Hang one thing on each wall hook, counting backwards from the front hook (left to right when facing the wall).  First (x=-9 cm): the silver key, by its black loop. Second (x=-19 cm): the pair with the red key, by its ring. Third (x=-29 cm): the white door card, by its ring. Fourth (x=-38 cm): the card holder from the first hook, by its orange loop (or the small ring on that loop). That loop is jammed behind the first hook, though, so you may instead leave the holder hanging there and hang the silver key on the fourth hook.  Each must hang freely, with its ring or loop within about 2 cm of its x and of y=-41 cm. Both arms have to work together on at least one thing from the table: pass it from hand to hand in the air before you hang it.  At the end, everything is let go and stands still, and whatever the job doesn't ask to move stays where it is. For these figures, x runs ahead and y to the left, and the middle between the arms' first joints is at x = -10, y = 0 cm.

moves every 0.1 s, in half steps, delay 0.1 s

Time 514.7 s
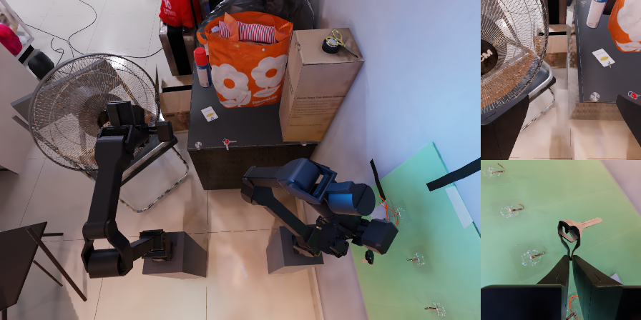C562 R571641269569554451466583545003 L420658368496569573600499506086

R540472436517524500500
R540474430516520497500
R534478423516518497500
R529480419517518495500
R520486416514518497500
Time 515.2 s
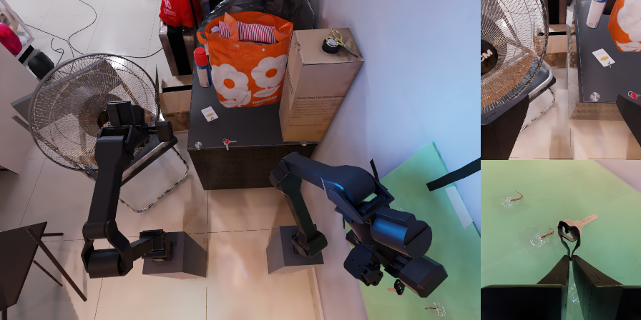C562 R581634252559561447478576561003 L420658368496569573600499506086

R514490416513518494500
R506494424513514494500
R502498430510512495500
R499500451508510496500
R500502466505506498500
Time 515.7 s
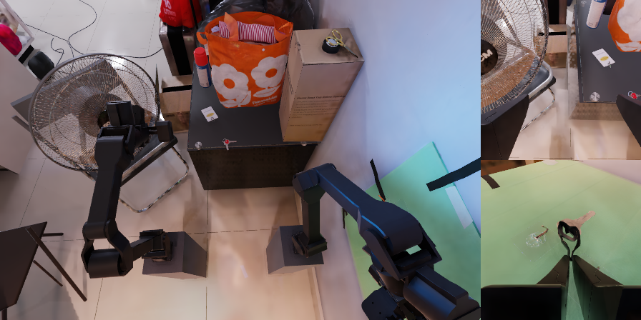C562 R584634232553566447489567573003 L420658368496569573600499506086

R497498486
R499500496
hold
hold
hold
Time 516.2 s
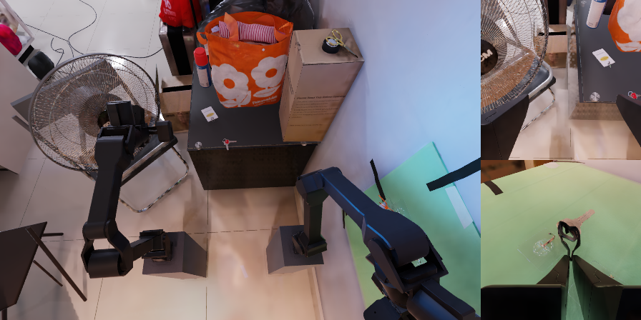C562 R584633229553566447491566574003 L420658368496569573600499506086

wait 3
R501502496
R502500494
R507502488504500499500
R511504483508500501500
R515504478508500501500
R517504476508502501500
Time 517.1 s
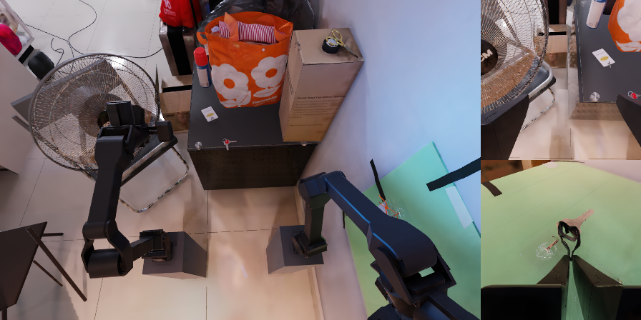C562 R586634226553568449491564576003 L420658368496569573600499506086

R517504472508502503500
R517504472508500503500
R513502475506500500500
R514504479506500500500
R509502486
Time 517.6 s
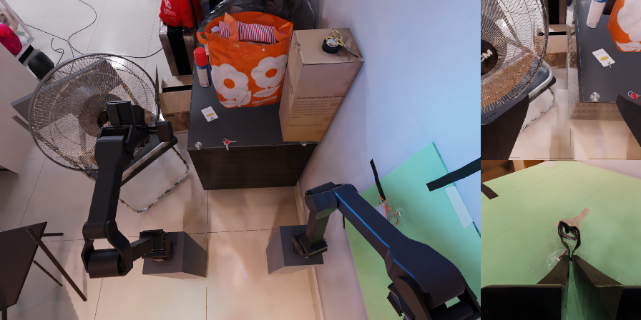C562 R589635220551572453490559580003 L420658368496569573600499506086

R505502491
hold
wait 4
R502500501
R504500501
R508504501
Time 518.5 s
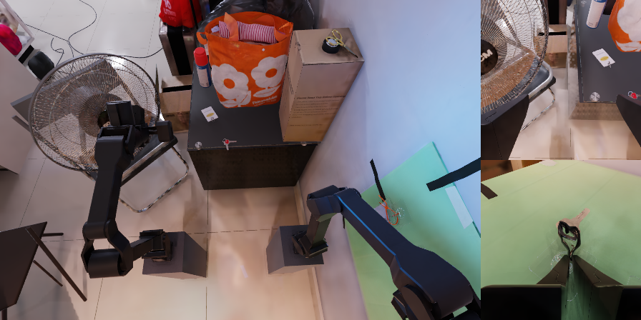C562 R591635218551572454490558581003 L420658368496569573600499506086

R511508500
R509510499
R506512500
R502508501
R500504500
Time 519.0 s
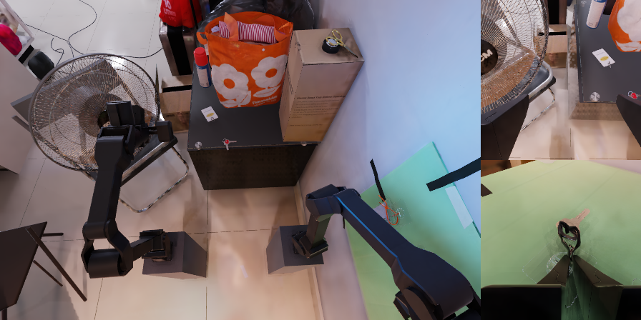C562 R593637218551572454490558581003 L420658368496569573600499506086

hold
hold
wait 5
R500502500502500501514
R500502500502500501511
R500500500500500500506
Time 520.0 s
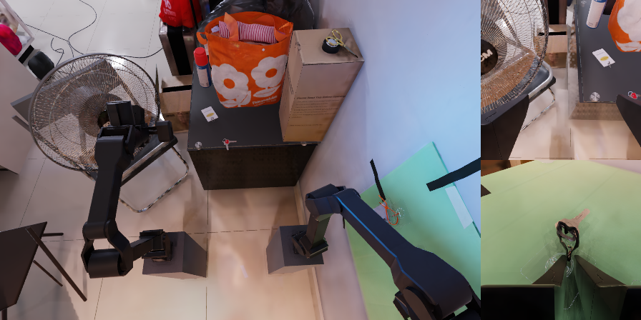C562 R593638218551573455490557581011 L420658368496569573600499506086

hold
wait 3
R499498502
R497496501
R492490505
R487486508
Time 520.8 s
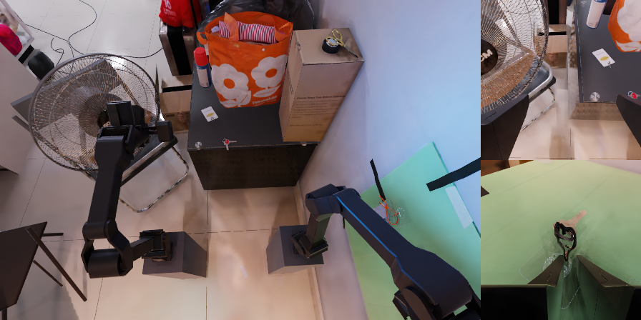C562 R593638219551573455490557581012 L420658368496569573600499506086

R479484516492500499500
R473486522485498499500
R466490530475498497500
R463494531467498497500
R472496524475498497500
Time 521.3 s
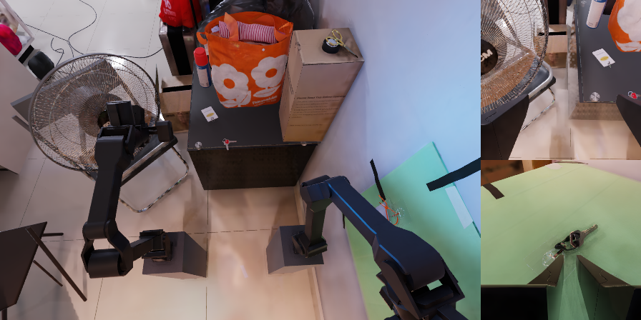C562 R586635223552566446491567574012 L420658368496569573600499506086

R484498515485498499500
R493500508
hold
hold
hold
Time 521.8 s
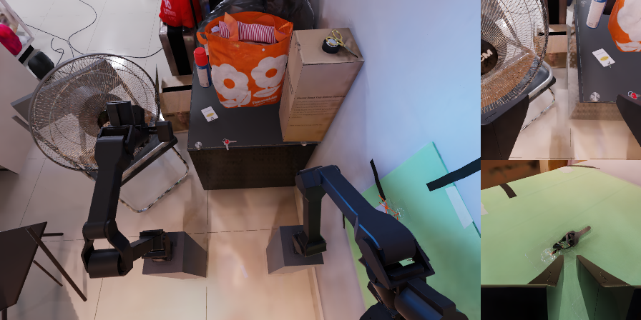C562 R583635226553560440492574566012 L420658368496569573600499506086

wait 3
R503500514500498500500
R508500526497496501500
R507500551497492503500
R504502570496488505500
R497506590494486506500
R492510599491482507500
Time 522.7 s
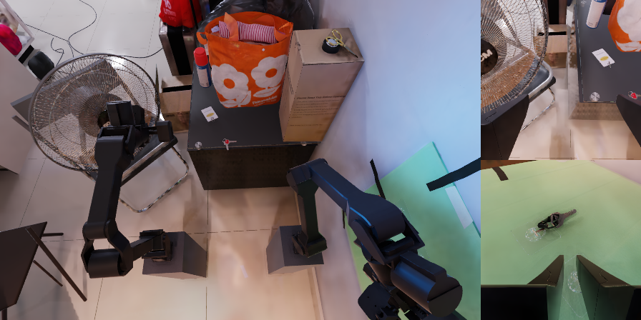C562 R584634238557559443485576563012 L420658368496569573600499506086

R478516603489482507500
R468520601490480505500
R458528593489478502500
R456530586489474502500
R463530574493464502500
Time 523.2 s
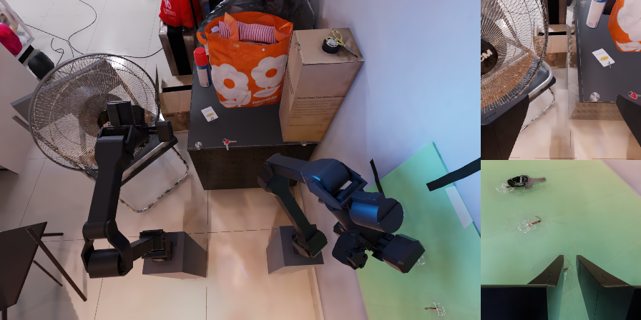C562 R576638263565554447472582550012 L420658368496569573600499506086

R471526568496454499500
R489518566499438496500
R501512566503430497500
R506504572507420498500
R502502575506418500500
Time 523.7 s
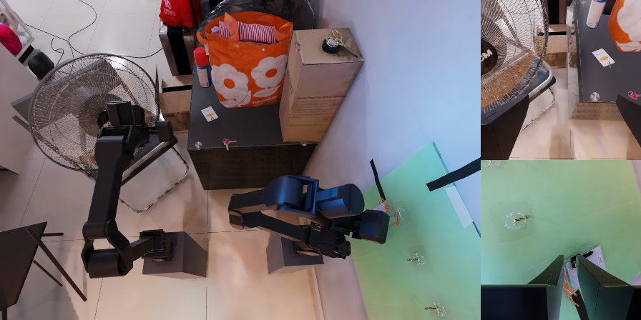C562 R571643279584552485454584529012 L420658368496569573600499506086

R490500575508416501500
R480500573508416503500
R467500569508414503500
R458500563507414505500
R449500558506416506500
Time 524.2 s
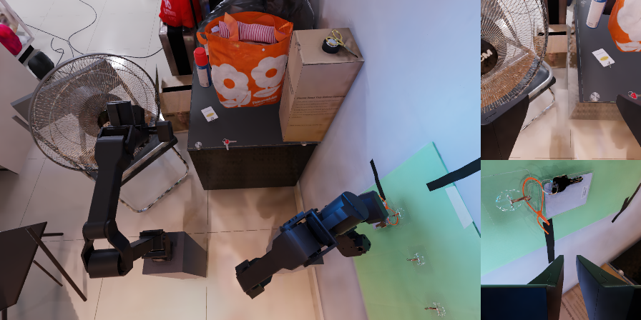C562 R567643295570552549443582495012 L420658368496569573600499506086

R443500552504416506500
R445496552504424506500
R448494556506430506500
R455492577510446508500 L507506515501500498500
R458490593512456509500 L512512530499500496500
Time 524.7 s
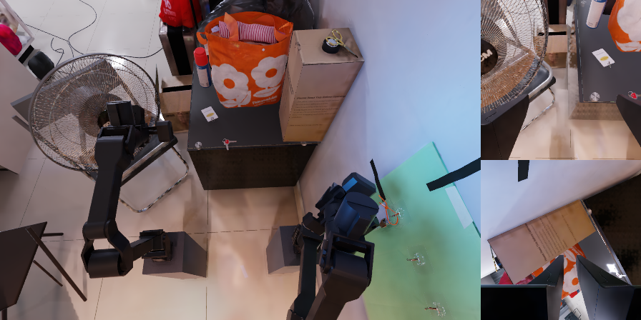C562 R556642308521551584453580463012 L420659368497569573600499505086

R459494613512466509507 L526528556500500489488
R454498620514470509507 L538536578499498485488
R445508621512476513507 L554552592500498483485
R434512617514474514500 L563562597500498483493
R419522605514472514507 L570574594499498480482
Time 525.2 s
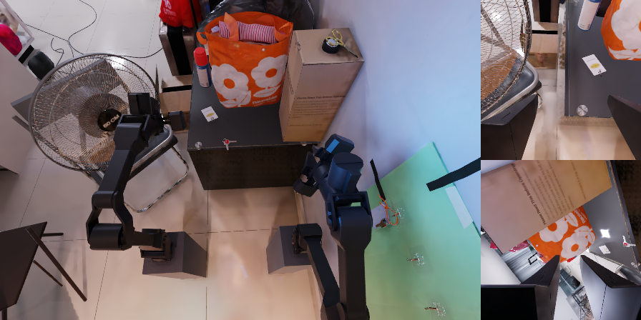C562 R546642336492541591458581459020 L429669385503570572599489506061

R412530596514472514505 L572580588497498480500
R397540578511470517506 L578584579496498482482
R393544567511472517500 L580588572496498482500
R384554545510470519507 L578588560497498484482
R383556528510468519505 L573590552497498484500
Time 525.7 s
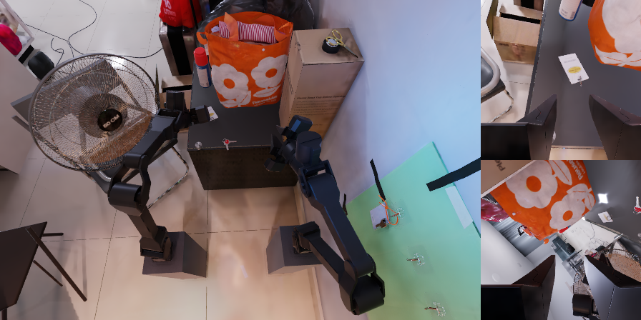C562 R522653359464531588458579456029 L449691405512571570596474509034

R384562503508466518507 L557582542498498489491
R386562486508466520500 L542572537499498491506
R400556470506470519507 L526558529
R418548462505474517505 L512548526
R445532465504480512500 L506532519
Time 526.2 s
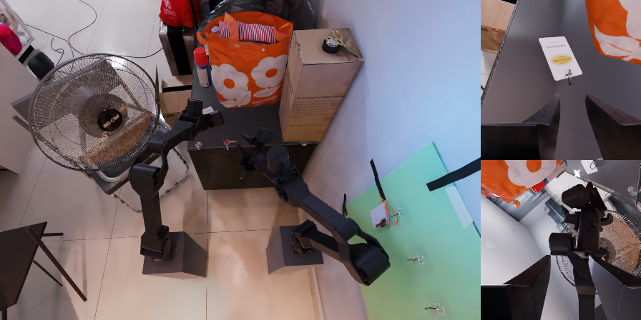C562 R495667357438516576458576450038 L459710413516571569594468511025

R465524474504486508500 L503520514
R485510488501494504500 L502508505
R495506496
hold
hold
